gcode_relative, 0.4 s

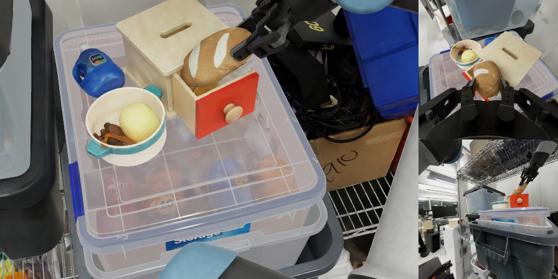R 741 -159 419, 23 61 -76, 94 -34 1, 43. Camera 128 4 968, 62 -11 -78, -18 -98 0

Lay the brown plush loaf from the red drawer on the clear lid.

G91 G1 X-30.7 Y14.9 Z45.8 A14.5 B-4.6 C-3.9 S3.0
